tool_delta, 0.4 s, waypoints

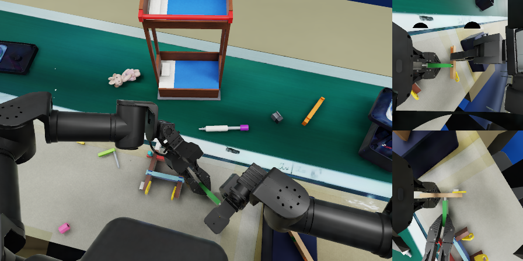R 109 851 127, 0 100 0, -72 0 70, 14. L 26 848 161, 50 71 -49, -70 0 -72, 14. Camera 881, 0 92 39, 100 0 0

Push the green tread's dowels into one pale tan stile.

R500512499500500500486 L500500500500500500486
